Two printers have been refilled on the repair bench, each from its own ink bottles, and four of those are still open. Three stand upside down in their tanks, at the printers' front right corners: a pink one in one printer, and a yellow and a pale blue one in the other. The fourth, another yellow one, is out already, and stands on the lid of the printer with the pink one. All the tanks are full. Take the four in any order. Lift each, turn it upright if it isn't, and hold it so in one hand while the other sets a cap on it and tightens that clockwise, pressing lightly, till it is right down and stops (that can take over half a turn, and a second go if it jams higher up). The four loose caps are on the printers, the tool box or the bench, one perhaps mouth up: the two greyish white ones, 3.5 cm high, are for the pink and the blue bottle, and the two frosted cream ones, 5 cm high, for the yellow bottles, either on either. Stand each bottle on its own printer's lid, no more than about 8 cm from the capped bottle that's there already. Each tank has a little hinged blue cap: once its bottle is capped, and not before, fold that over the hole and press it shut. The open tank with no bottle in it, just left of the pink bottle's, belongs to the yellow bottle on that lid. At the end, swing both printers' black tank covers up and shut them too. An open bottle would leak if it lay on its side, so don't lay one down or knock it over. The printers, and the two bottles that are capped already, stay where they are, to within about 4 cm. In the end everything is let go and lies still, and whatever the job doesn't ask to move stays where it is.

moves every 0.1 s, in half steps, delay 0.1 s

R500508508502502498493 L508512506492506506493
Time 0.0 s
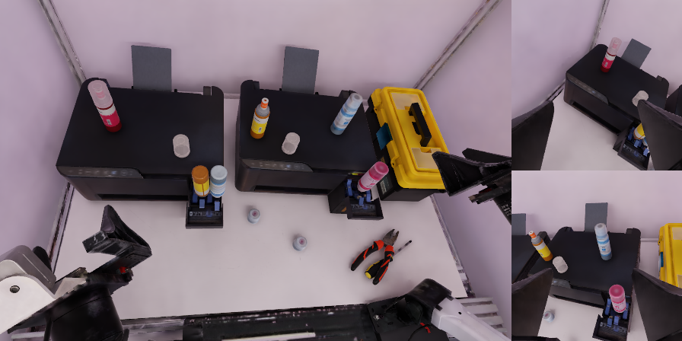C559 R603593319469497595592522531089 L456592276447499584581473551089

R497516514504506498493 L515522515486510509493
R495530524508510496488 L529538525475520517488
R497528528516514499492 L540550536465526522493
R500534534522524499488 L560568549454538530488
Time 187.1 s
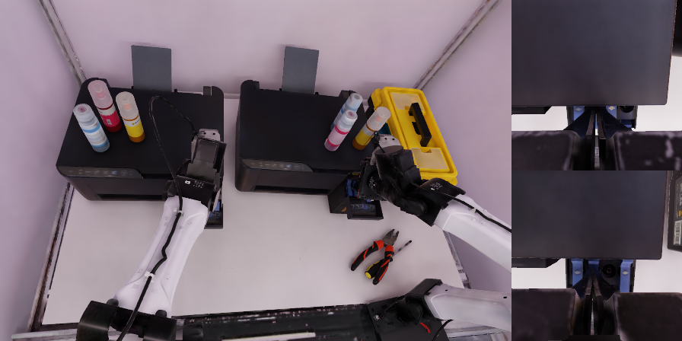C559 R595668339498573568600500503000 L492668330497578562600500506000

R545610394437496475500 L478612375433502511500
R543602402441496477500 L478606383437500509500
R538594412445496477500 L479600391439500509500
R534580426453498482500 L481588405448500507500
R527564439461498484500 L484572419456500508500
R520542457473500489500 L485550437468500506500
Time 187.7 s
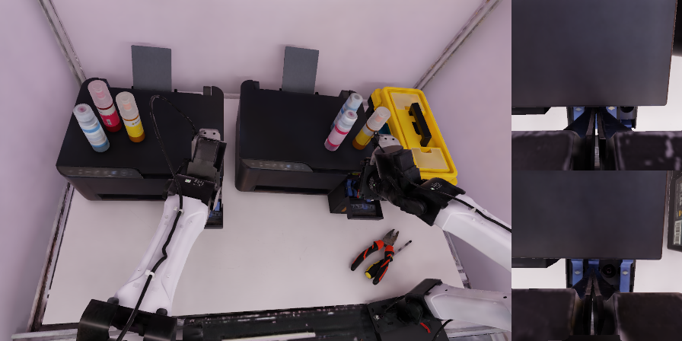C559 R595668339498573568600500503000 L492668330497579562600500506000

R511520475482500493500 L488528457480498505500
R509504480488500495500 L492506468488498503500
R503486484492502498500 L493484478494498502500
R506470466488502497500 L496466462492498502500
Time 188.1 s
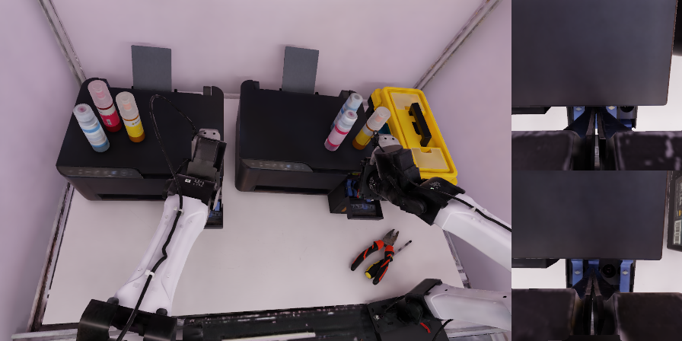C559 R595668339499574567600499503000 L492668330497579561600500506000

R507456450484502497500 L498448452492498502500
R512446428478502499500 L506442424486496501500
R516436417474504503500 L511440400480496501500
R520454413474504505500 L524466387476494501500
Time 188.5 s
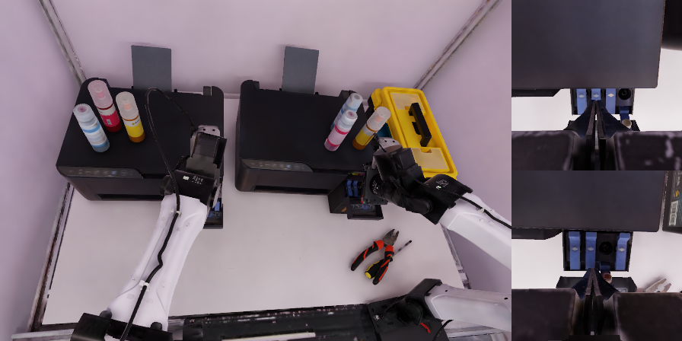C559 R596665332501580560600496504000 L492662327497580560600499506000

R522478413472504505500 L528490381474494503500
R517500445490502505500 L528516411486492503500
R509508478508502506500 L527528443500492502500
R506516496516502507500 L514542461508492504500
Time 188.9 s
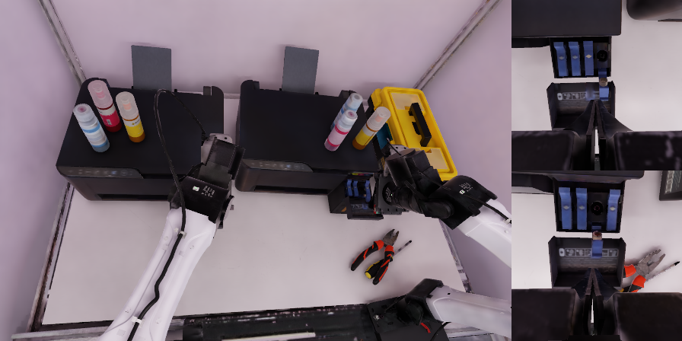C559 R599662322500585552600497504000 L499657317500582557600498504000

R502520506518504507500 L505546472510492504500
R497514518520504505500 L499540484510494504500
R497512522520504505500 L495534490510494504500
R497510516516504503500 L491530488506496504500
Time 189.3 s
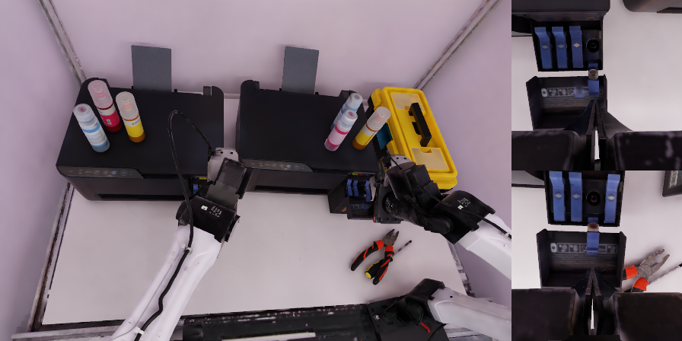C559 R600667320499583556600498504000 L502663314499580560600498504000

R501510510510504502500 L489530481502496504500
R502504506506504502500 L491520480502496504500
R502502504 L489518481500496506500
L489518481498496506500
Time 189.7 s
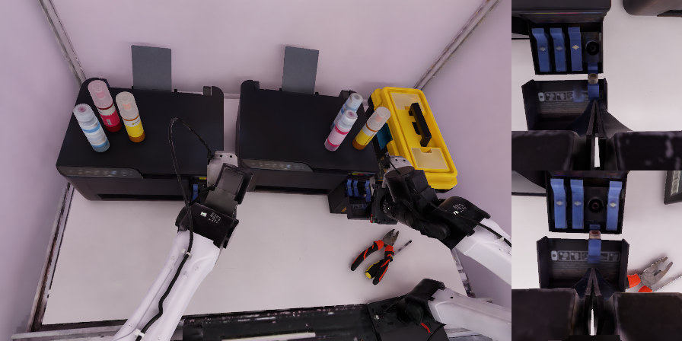C559 R600668321498580560600499504000 L502665314499578562600498504000

L489518481498496506500
L491518482498496506500
L489518481498496506500
L489516483496496506500
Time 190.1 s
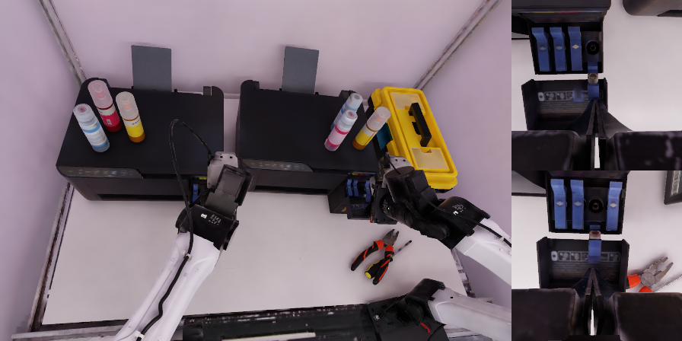C559 R600669321498580560600499504000 L502665314499578562600498504000

L491510486496496504500
L492504492
L494504492
L494504492
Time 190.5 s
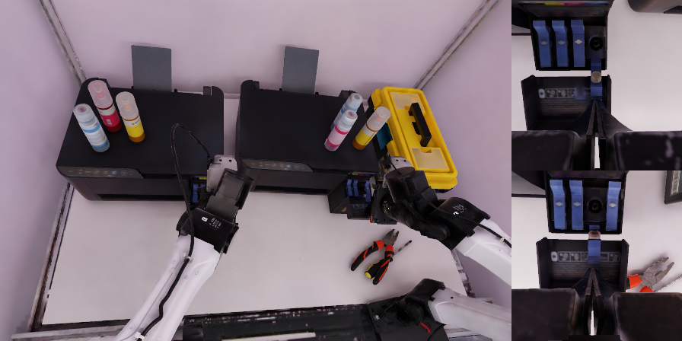C559 R600669321498580560600500503000 L501667313497578562600499506000

L496504492
L498502494
L500500496
hold
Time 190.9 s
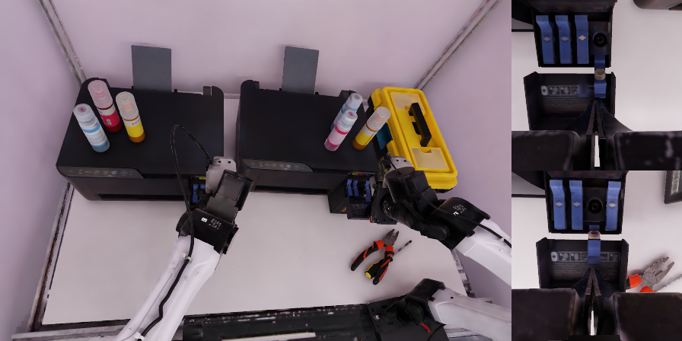C559 R600669321498580560600500503000 L500667312495579561600501507000

hold
L504498500
L504498502
L504498502
L504498502
L504498502
L504498502
L504498502
L504498502
L504498502
R500500506510500499500 L503496510510500499500
R497498514518500499500 L503496516518500501500
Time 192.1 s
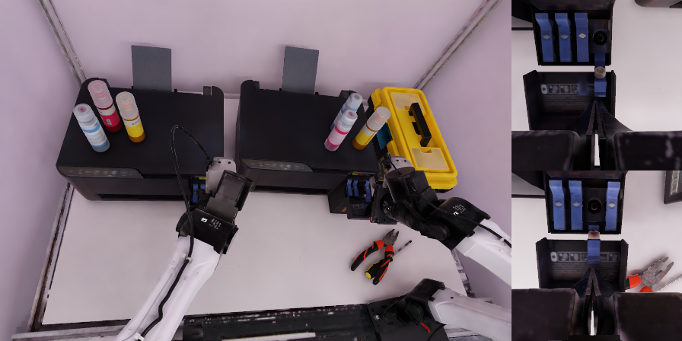C559 R600669321499580560600500502000 L500667312496579561600501506000

R497496520528500499500 L503494522528500501500
R493492524534498500500 L501494524536500504500
R493490524532498500500 L497490526534498506500
R495486522528498499500 L493486528532498506500
